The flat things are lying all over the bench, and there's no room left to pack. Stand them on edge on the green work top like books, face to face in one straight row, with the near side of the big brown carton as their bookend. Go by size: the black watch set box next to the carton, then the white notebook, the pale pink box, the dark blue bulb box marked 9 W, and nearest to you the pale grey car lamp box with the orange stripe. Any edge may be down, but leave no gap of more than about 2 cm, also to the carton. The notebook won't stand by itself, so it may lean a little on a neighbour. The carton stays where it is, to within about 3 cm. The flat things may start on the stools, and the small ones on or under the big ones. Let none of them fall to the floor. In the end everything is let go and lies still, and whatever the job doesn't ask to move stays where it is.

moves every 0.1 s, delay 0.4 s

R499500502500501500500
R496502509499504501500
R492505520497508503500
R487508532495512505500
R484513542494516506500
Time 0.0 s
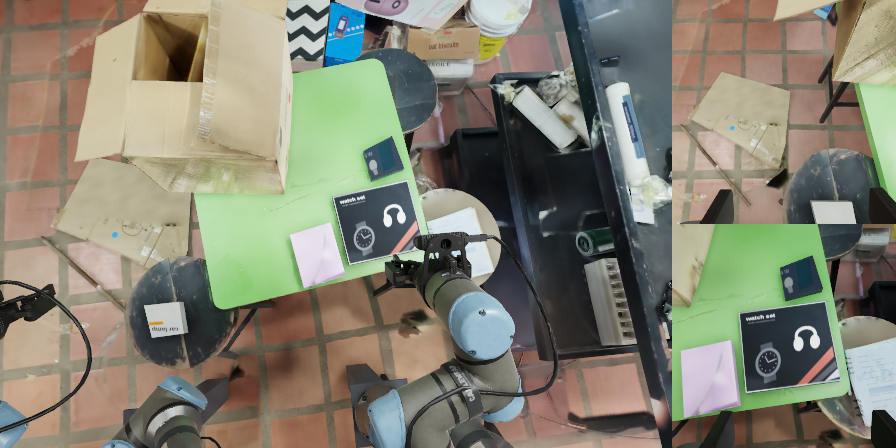C578 R552709273497590544600499508087 L368706260495588547599500511087

R481519551493520507500
R479526559492524508500
R478535565491526508500
R478544569490528508500
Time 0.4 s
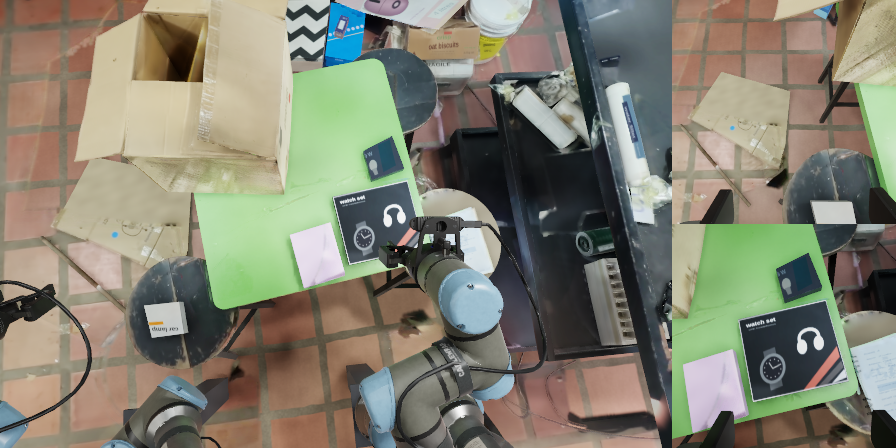C578 R549711281498591541600504497087 L368706260495588547599500511087

R479555571489530507500
R481564571489531507500
R483573569490532506500
R486579565490531506500
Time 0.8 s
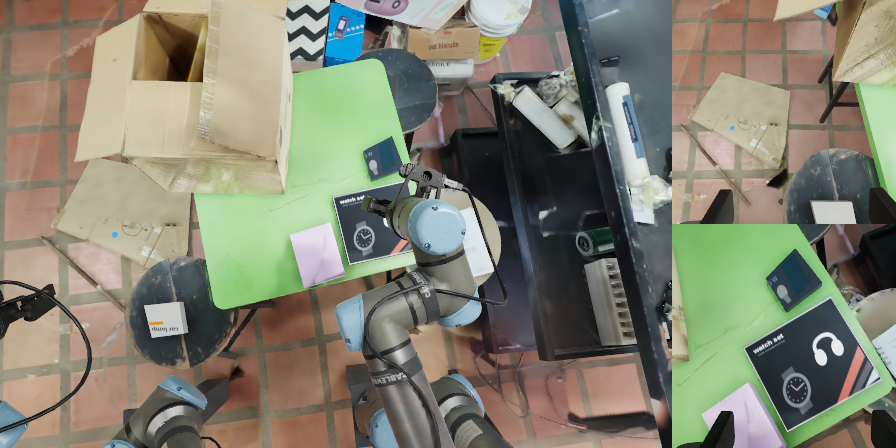C578 R542721303499595532594511468087 L368706260495588547599500511087

R489585560490531505500
R492586553491529504500
R495586545492527502500
R497581536492525502500
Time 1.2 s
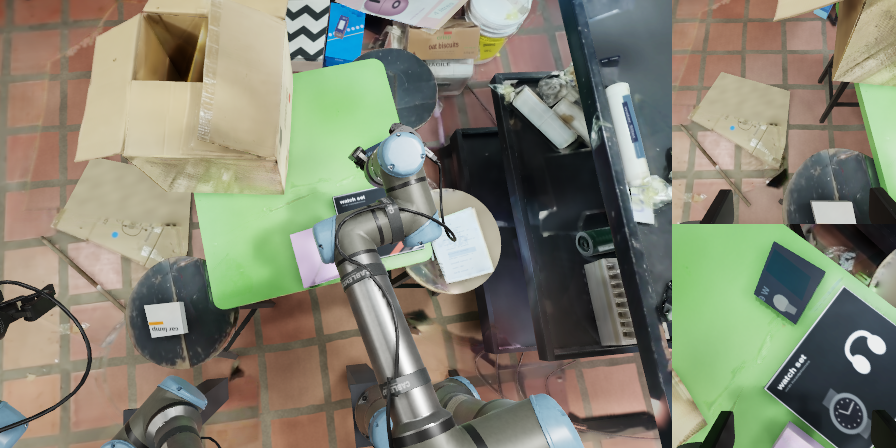C578 R536745328501598519573512433087 L368706260495588547599500511087

R499574529493522501500
R500562521494518501500
R501547515496513500500
R501529509497508501500
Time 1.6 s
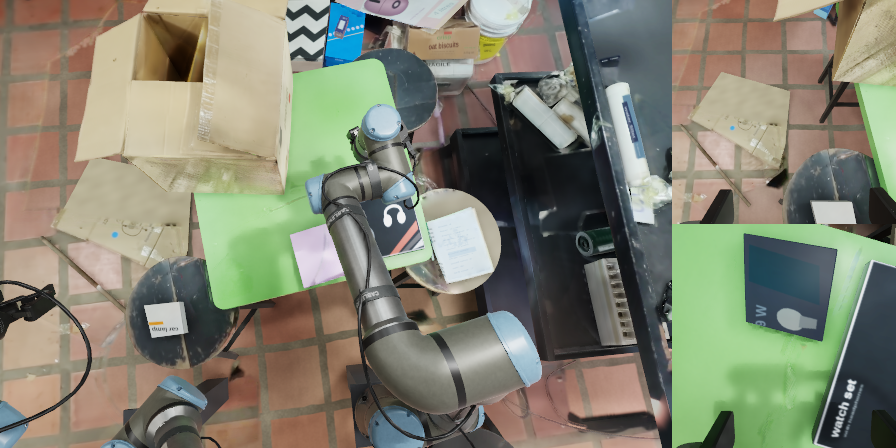C578 R534776347501600507544506411087 L368706260495588547599500511087

R501513504499504500500
R500503502
R500501500
hold
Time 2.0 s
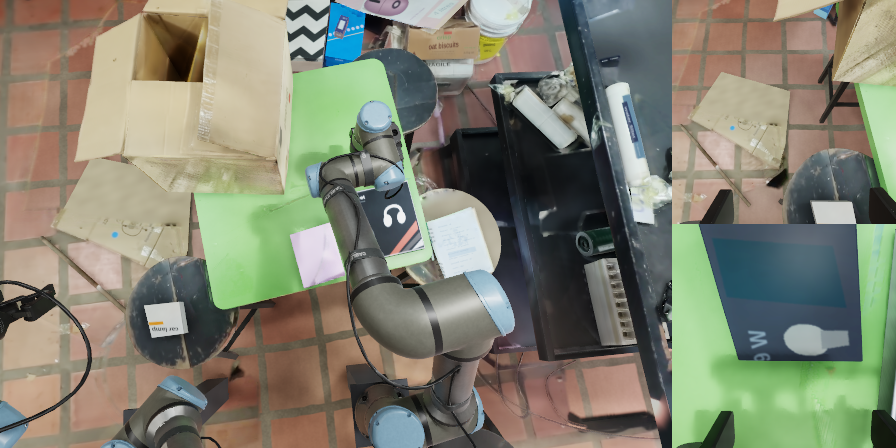C578 R534797354500600500524500403087 L368706260495588547599500511087

hold
R500504500500499500460
R501509500500499500460
R502514500500499500461
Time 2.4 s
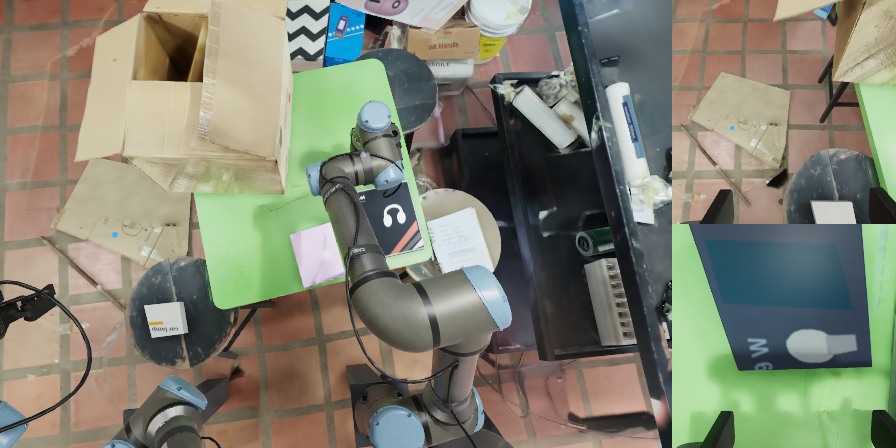C578 R534799354500600500522500402087 L368706260495588547599500511087

R503516500500500500476
R503517500500500500491
R502518500
R506514501
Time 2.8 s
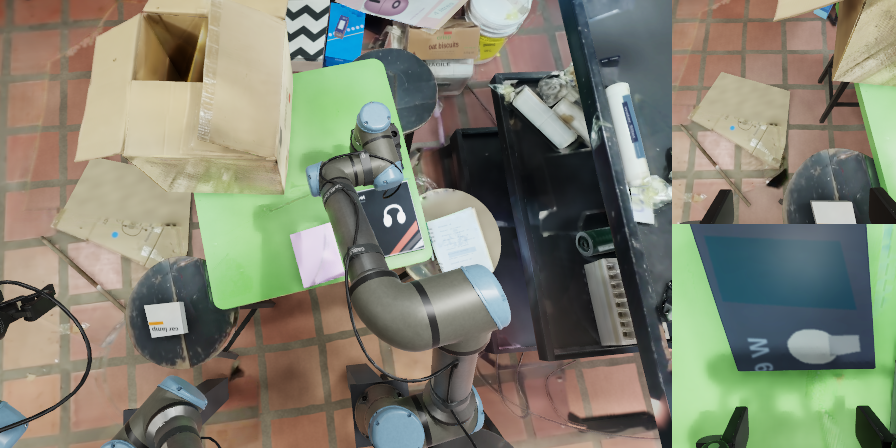C578 R534800355500600500523500403064 L368706260495588547599500511087

R510510502
R515505503
R515502504
R511500504
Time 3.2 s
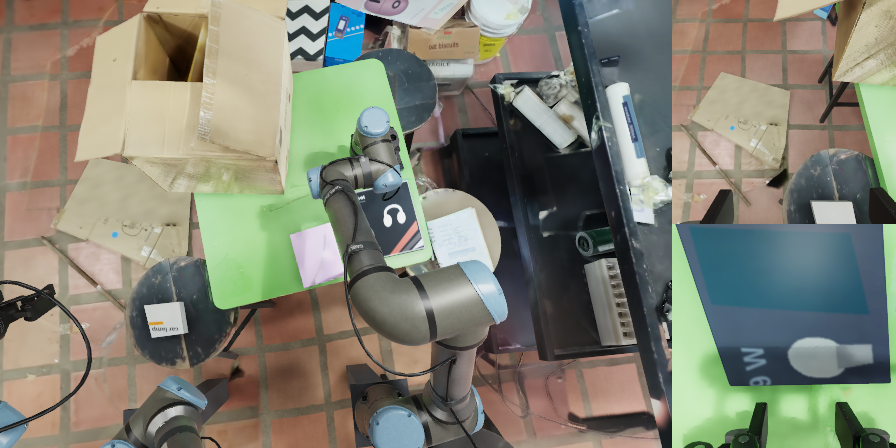C578 R535805355500600500523500403048 L368706260495588547599500511087

R511500503
R513501503
R517501504
R517501504
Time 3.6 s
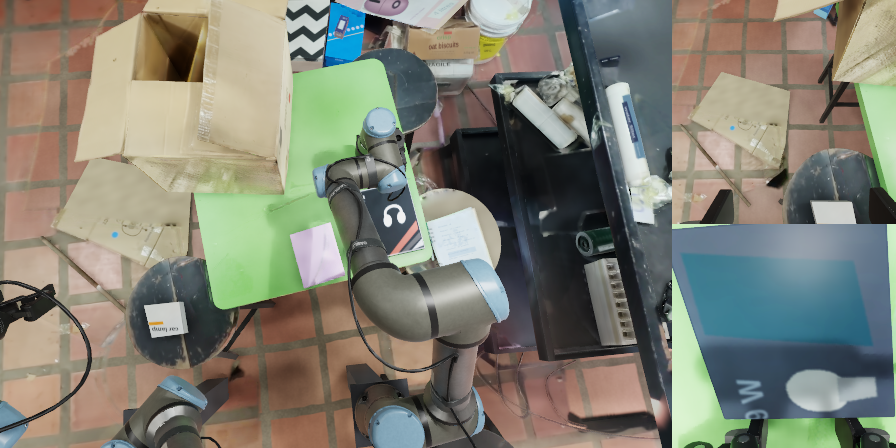C578 R539808355500600500523500403048 L368706260495588547599500511087

R511500503
R511500503
R512500503
R511501502
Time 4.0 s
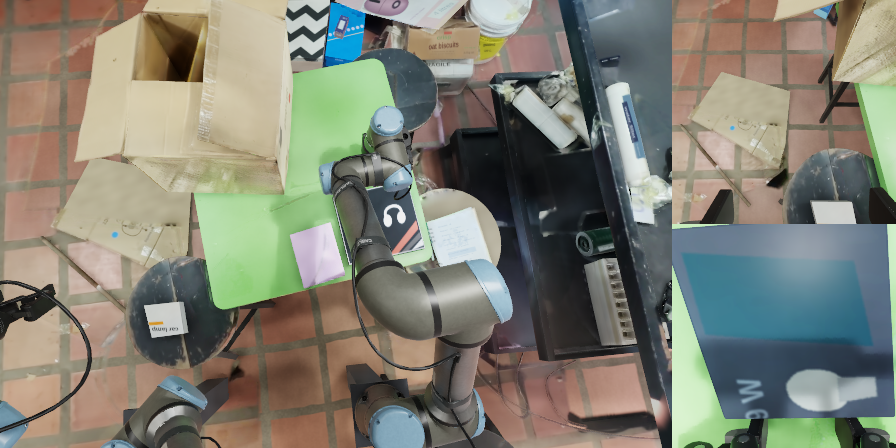C578 R544808357500600500523500403048 L368706260495588547599500511087

R511501502
R513501503
R511501503
R511500503
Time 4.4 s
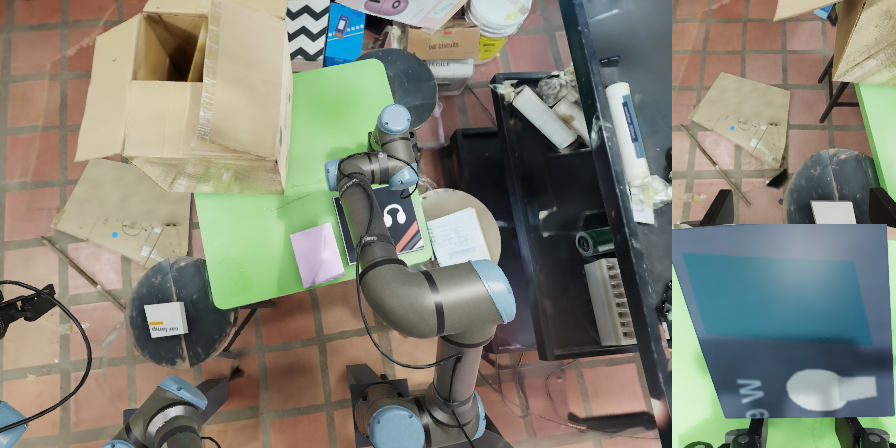C578 R548808358500600500523500403048 L368706260495588547599500511087

R510500502
R511500502
R506501501
R503501501
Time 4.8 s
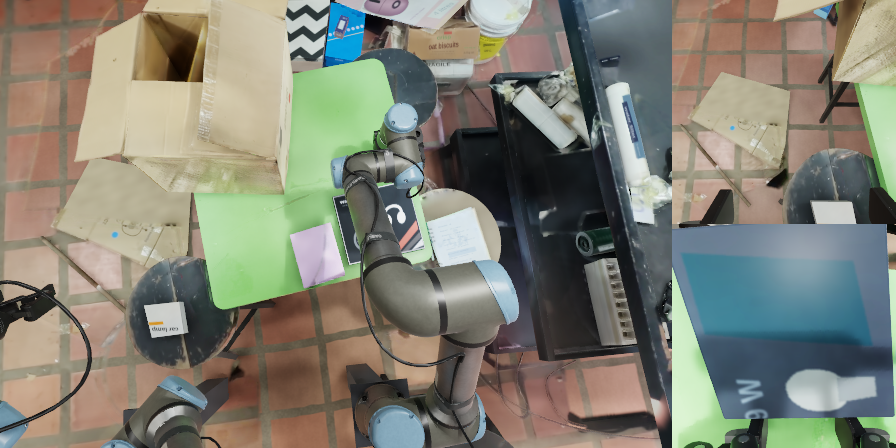C578 R552808358500600500523500403048 L368706260495588547599500511087

R498498499
R494494498
R493489498
R495486499
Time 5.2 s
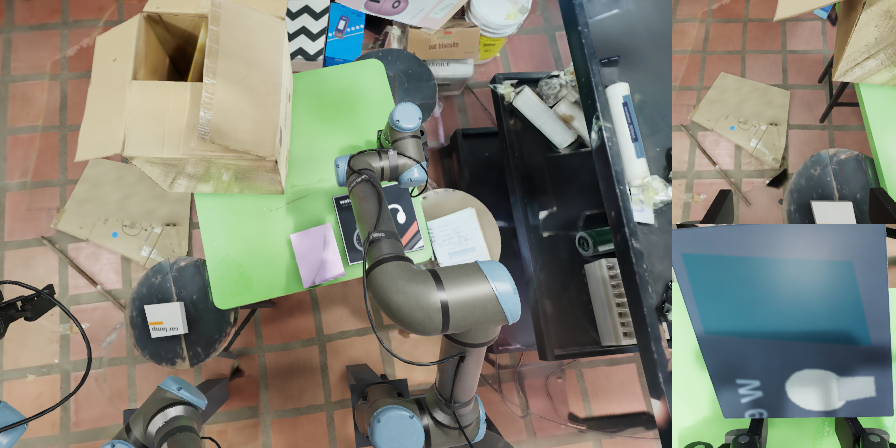C578 R554808359500600500523500403048 L368706260495588547599500511087

R498484500
R499483500
R499483501500500500527
R499483501500500500527
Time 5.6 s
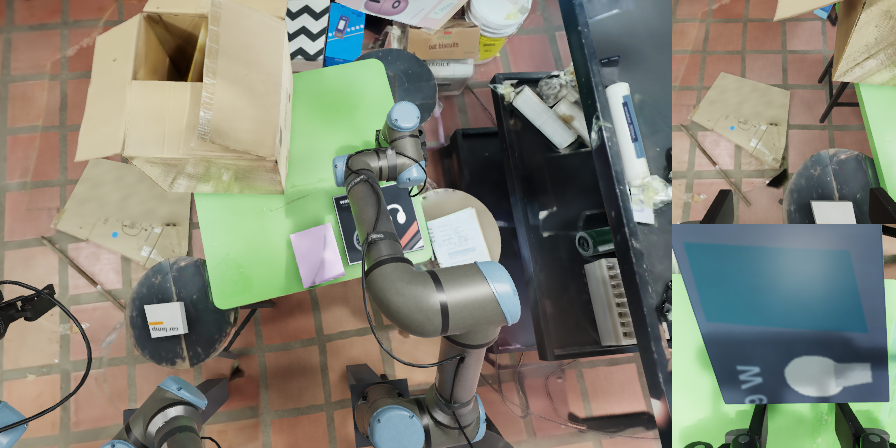C578 R553806358500600500523499403048 L368706260495588547599500511087

R498489501501500500526
R499494500501500500514
R499498500
R500498500
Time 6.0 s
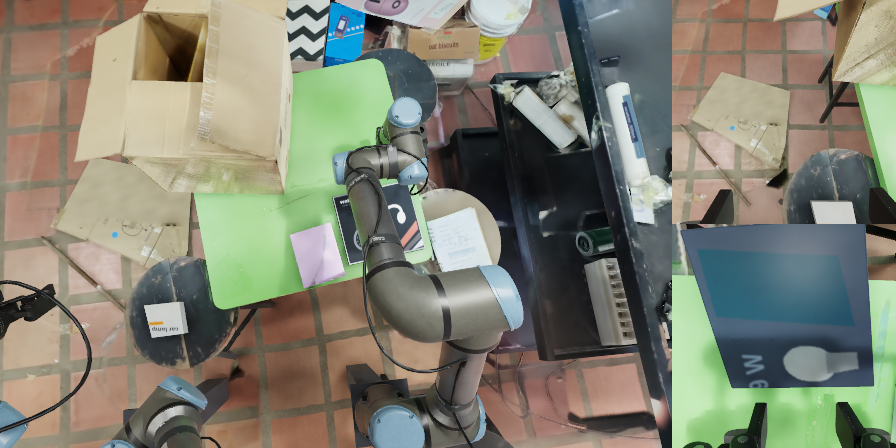C578 R553801358500600499523499403054 L368706260495588547599500511087

R500498500
R500498501
hold
hold
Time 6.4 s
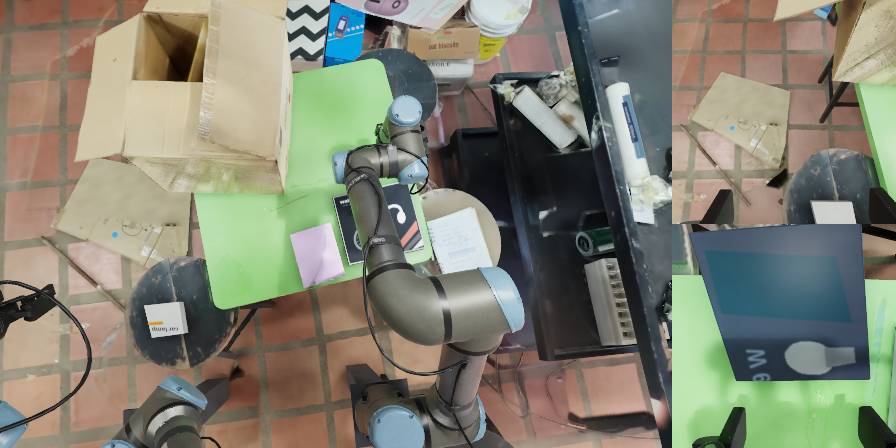C578 R552799358500600500523500403074 L368706260495588547599500511087

R499500499
R496500498500502500500
R492499496500505500500
R487499494500508500500
R483499492500510500500
R480500490500513500500
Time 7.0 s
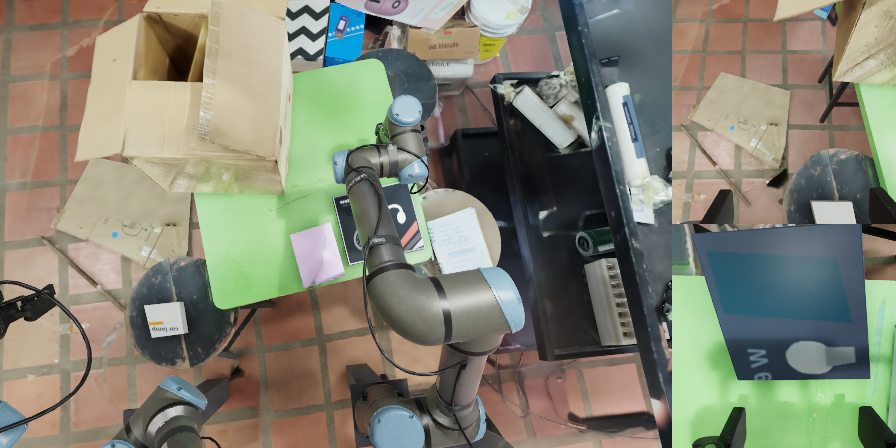C578 R552799358500600500523500403074 L368706260495588547599500511087

R477499488500515500500
R474499486499517500500
R471499484499518500500
R469499482500519500500
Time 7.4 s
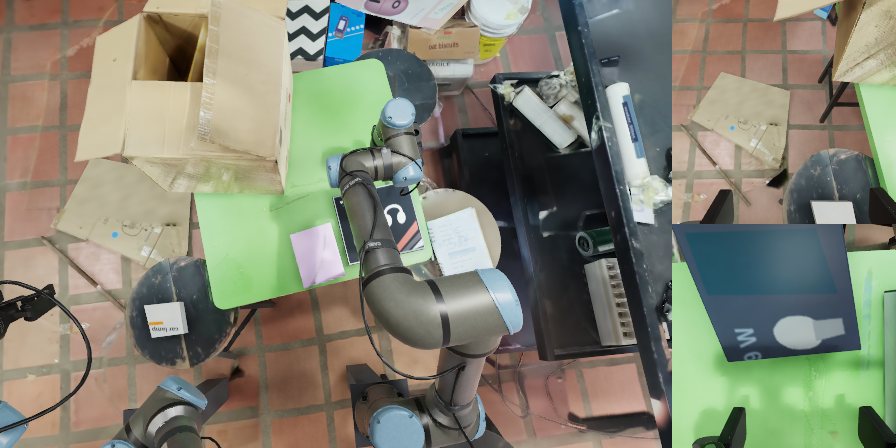C578 R547798356500600500513500401074 L368706260495588547599500511087

R468499480500521500500
R468499479500522500500
R468499478500523500500
R467499476500523499500
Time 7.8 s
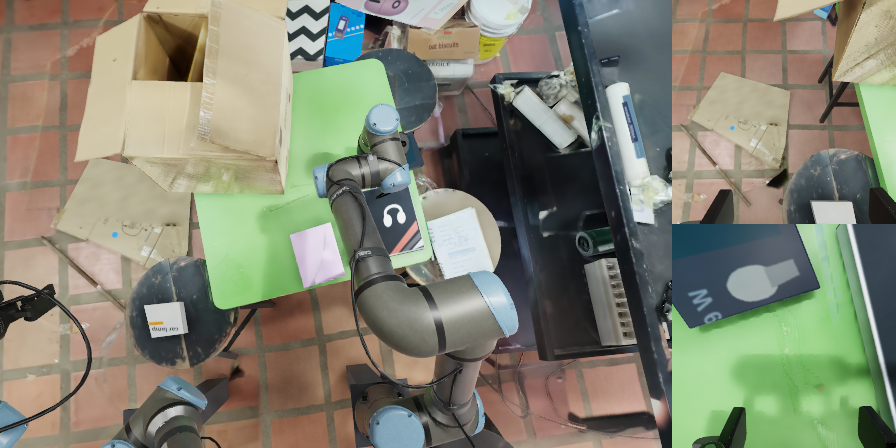C578 R538798351500600499491499400074 L368706260495588547599500511087

R468499475500524499500
R468500474500524500500
R470500473501524500500
R471500473500523500500
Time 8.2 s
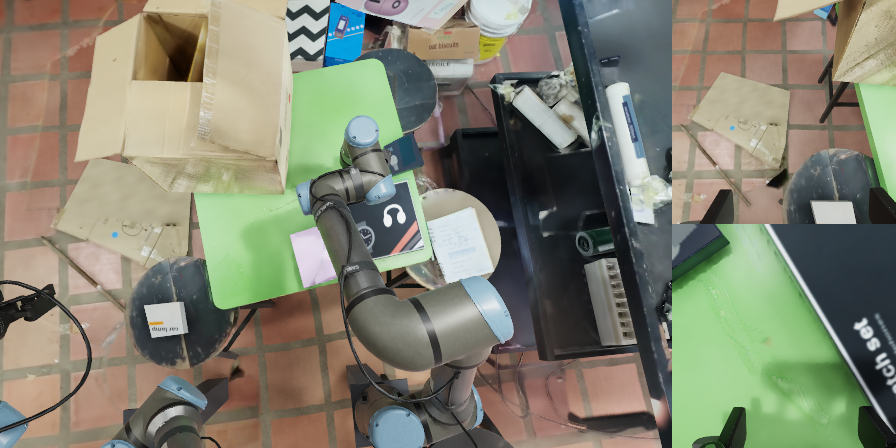C578 R526798344500600499464499407074 L368706260495588547599500511087

R473500473500523500500
R474500474500523500500
R476501474501522500500
R478501475501521500500
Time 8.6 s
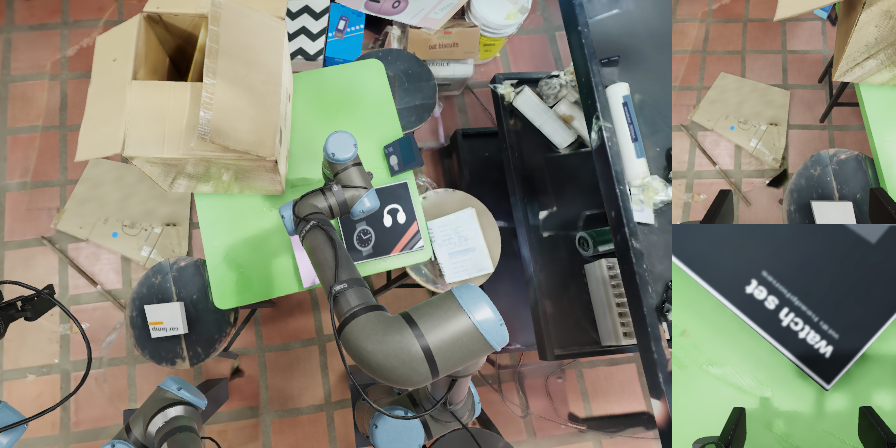C578 R514798335501600499438499422074 L368706260495588547599500511087

R481501476501519500500
R482500478500518500500
R485501480500516500500
R487501482500514500500
